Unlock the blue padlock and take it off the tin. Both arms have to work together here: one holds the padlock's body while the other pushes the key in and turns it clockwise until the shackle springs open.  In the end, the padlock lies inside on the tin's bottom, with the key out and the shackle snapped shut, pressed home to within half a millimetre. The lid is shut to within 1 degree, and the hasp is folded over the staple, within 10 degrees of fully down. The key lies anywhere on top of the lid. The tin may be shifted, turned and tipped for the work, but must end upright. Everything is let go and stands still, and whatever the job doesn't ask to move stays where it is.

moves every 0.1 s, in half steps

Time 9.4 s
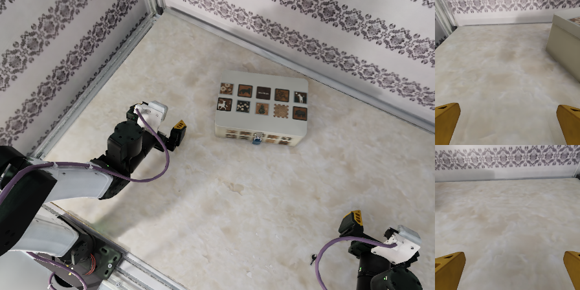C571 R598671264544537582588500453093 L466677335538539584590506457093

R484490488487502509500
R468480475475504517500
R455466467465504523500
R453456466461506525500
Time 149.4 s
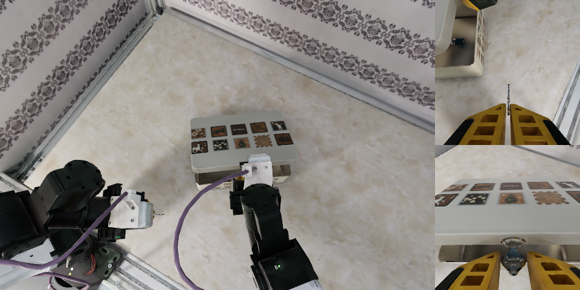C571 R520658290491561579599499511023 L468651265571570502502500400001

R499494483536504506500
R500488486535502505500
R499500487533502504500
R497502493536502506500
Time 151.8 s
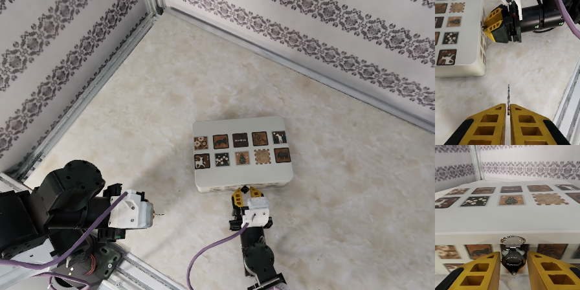C571 R520676286491517598600501509023 L468651265571570502502500400001

R497510493
R496510495
R498510496
R498510496
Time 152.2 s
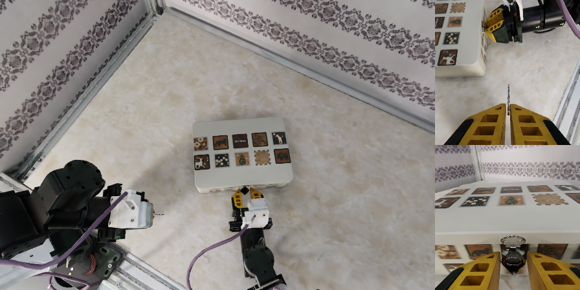C571 R520676285491516598600501509023 L468651265571570502502500400001

R497510498
R498508499
R498508499
R498508499
R498508499
R498508499
R498508499
R499508497
R501508498
R501508498
R501508498497500498514 L522502521506498501499
R501508498497500498512 L545502542511496505499
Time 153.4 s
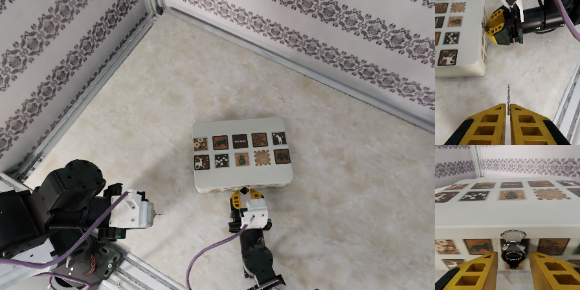C571 R520680284491521597600499510031 L469652266570571502503500400001

R502498501502500501506 L562502560516494505499
R501468510513502506500 L572494573522494502499
R499456513517502506500 L577478581527492498499
R499458513517502506500 L578468582529492495499
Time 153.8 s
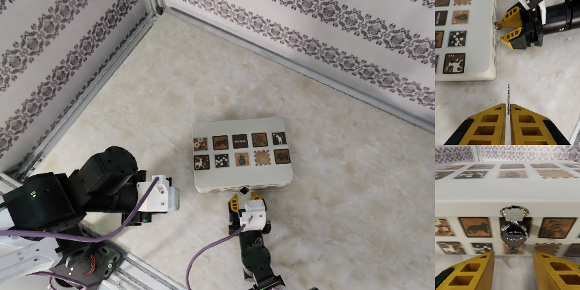C571 R520683283491525596599498510035 L477656275564577506505503400001

R498450511510502506500 L581468581530494493499
R499446506504502505500 L581472581531494496499
R498444503498502503500 L578472579531496496499
R498448499489502503500 L580474580530496497499
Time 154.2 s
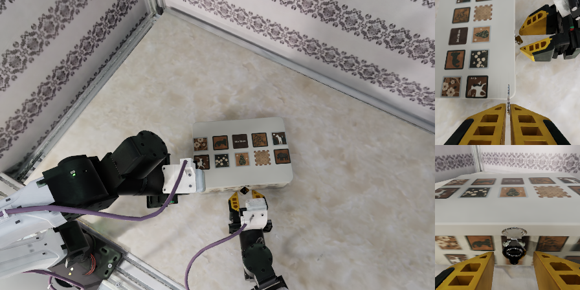C571 R520676284491523597600498510035 L488656285562578514507512401001

R500464496481502500500 L580474580532496498499
R500476493477502500500 L579476578531496500499
R497486498481502500500 L579478578531496500499
R496492502485502502500 L578480579531496500499
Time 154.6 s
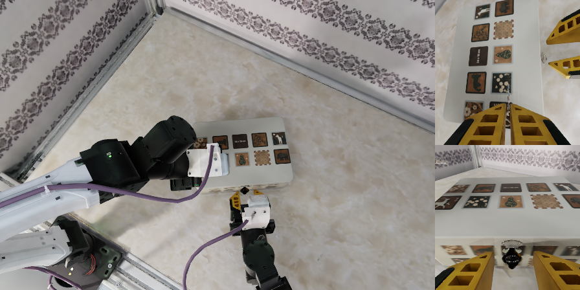C571 R521673283492531595600498509035 L498656295559578521508520402001

R495496504487502501500 L574482577528496501499
R496490507493502503495 L570494569528496501499
R494480510500500504495 L566502565526496500499
R494474510504500505495 L547502546522498499499
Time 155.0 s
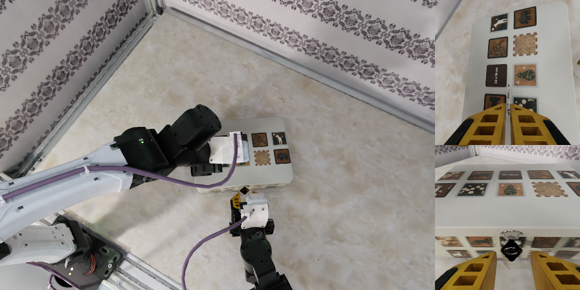C571 R521676282493537593600497509030 L507658304557578528509528404001

R494472510504500505495 L534512533517498499499
R495472511506502506495 L524516522515500495499
R494472513506502506495 L522520518512500496499
R494476513506502506495 L514524511510500499499
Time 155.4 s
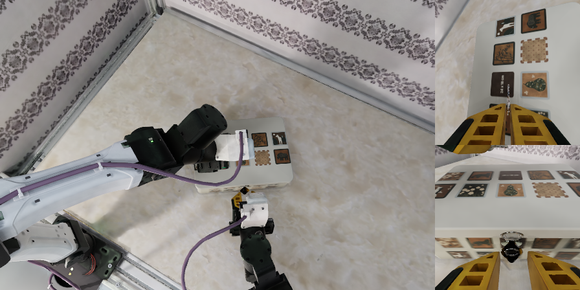C571 R521675283493537593600498509023 L510660306558575531510531406001

R494486513506500506495 L509522508509500501499
R496500510502500504495 L507514507509500501499
R496510510502500504495 L507510507506500501499
R499510509 L506510506506500501499
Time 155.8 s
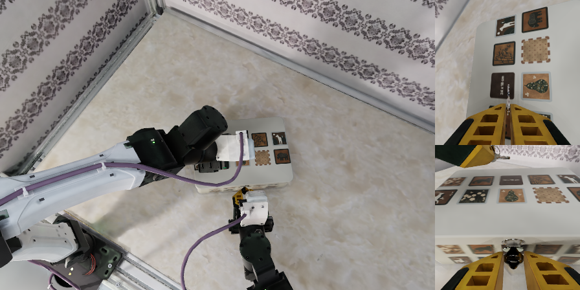C571 R520675284493536593600498508016 L510660307558575532510532406001

R497514512 L504512505506500501499
R498512515 L505510503
R498506515 L502508501
R499506516 L501504503
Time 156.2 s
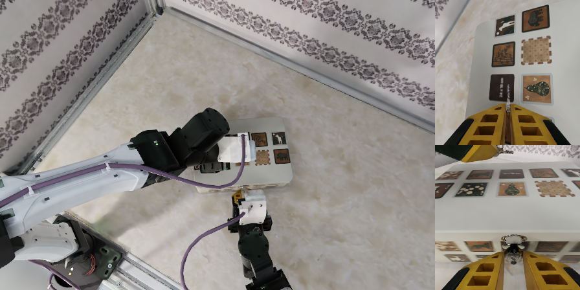C571 R520677284493537593600498509015 L511662307558574533509534407001

R498508518
R498506518
R499504513
R501500510
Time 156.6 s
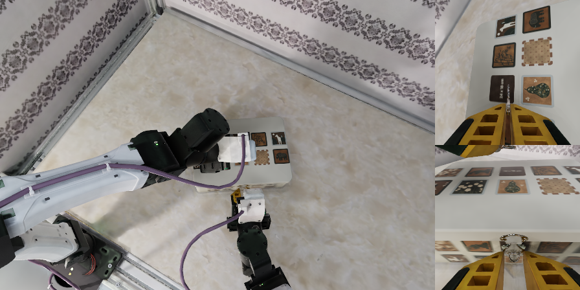C571 R519678285492537593600498509015 L511662307558574534509535407001

R501498510
R501498510
R501498510
R500498507
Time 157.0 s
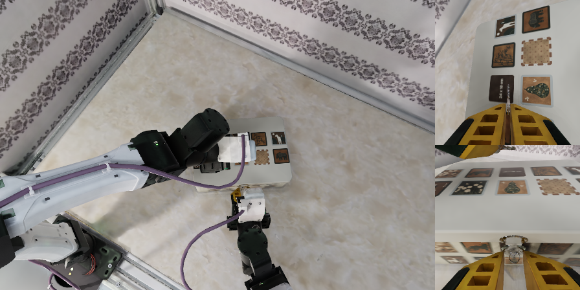C571 R519678286492536593600499509015 L511662307558574534509535407001

R501498506
R501498503
hold
hold
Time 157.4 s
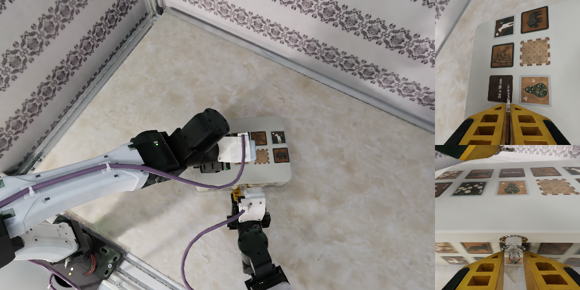C571 R519678286492535593600500509015 L511662307558574534509535407001

hold
R502492485 L501516498
R504486467 L501532498
R505476451 L501534498
R508468441 L503522502
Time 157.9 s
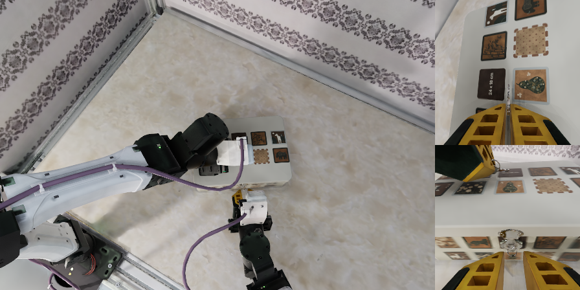C571 R520676284491534594600501509015 L510667306556576533509534406001

R504466444 L508504505
R506480449 L511492505503500495514
R512500451490504494500 L510494504502500497509
R514512455486504492500 L505496503501500498505
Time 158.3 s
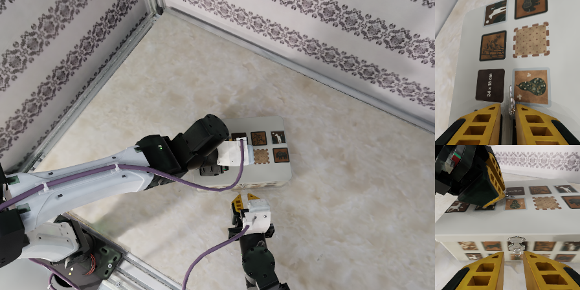C571 R519669280489529595599503511015 L510668307557576533509534406011

R515516457486504492500 L506496501
R515516457486504492500 L505492503
R513516456487504490500 L505492503
R513516456489504491500 L505492503
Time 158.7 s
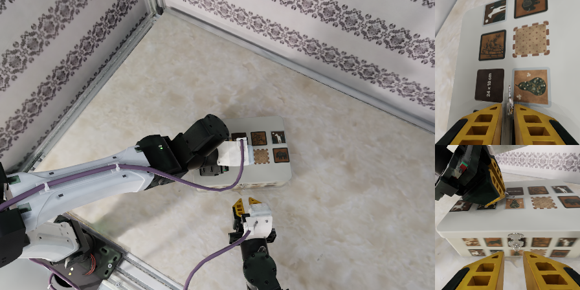C571 R519667277489530595599503511015 L510668307557576533509534406009

R513518461489504491500 L505492503
R516522467488504493500 L506494501502500497509
R515522472488504493500 L505494503501500498509
R514524473488504493500 L503494502501500498505
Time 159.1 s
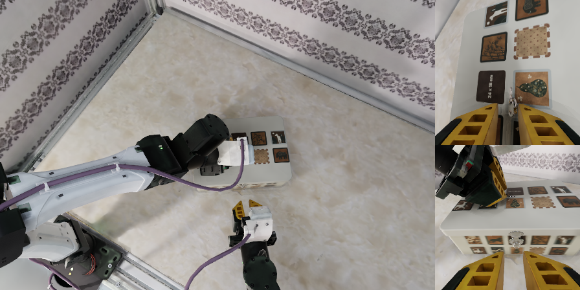C571 R519667276489530595599503510015 L511668307557575533509534407017

R514524473488504493500 L502496501
R513522475491504492500 L502496501
R511518479493504493500 L502496501
R506514487494502494500 L502496501
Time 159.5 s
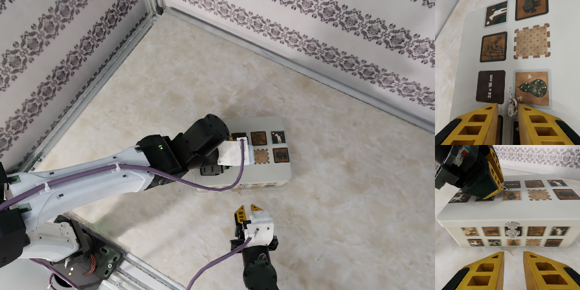C571 R521669273491533594600501509015 L511668307557575533509534407017

R504508493 L502496501
R502504497 L502496501
L502496501
L502496501
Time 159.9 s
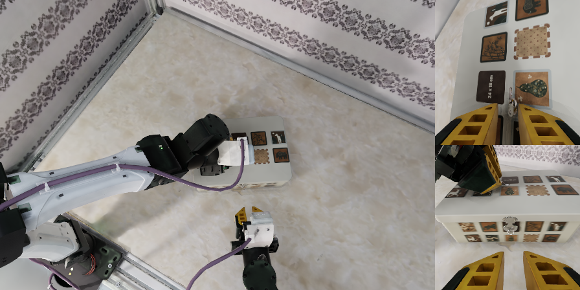C571 R521670273492535593600500508015 L511668307557575533509535407017

L502496501
hold
hold
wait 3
L498486499
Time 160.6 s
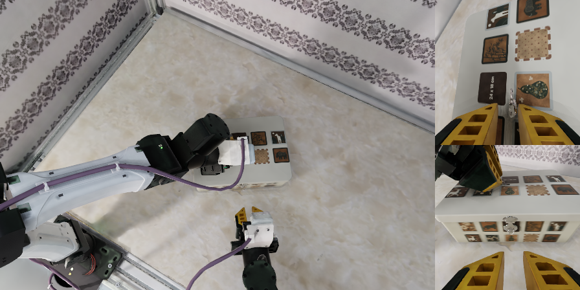C571 R521670273492535593600500508015 L511667307558575533509535407017

L498470499
L486450492
L468438480
L446424466
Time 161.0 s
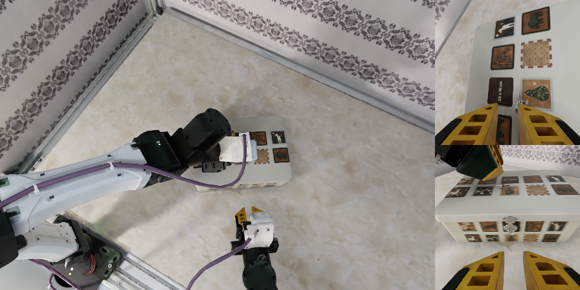C571 R521670273492535593600500508015 L511661307558574534510535407017

L434410459
L447432467
L463466477497500505500
L473502483495500508500
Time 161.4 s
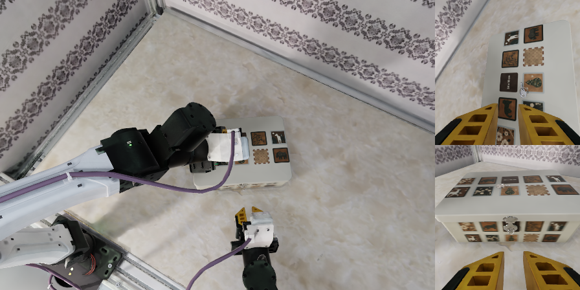C571 R521670273492535593600500508015 L506649304560572535511537408017

L476514485494500510500
L480510487495500508500
L481508488496500507500
L486504492
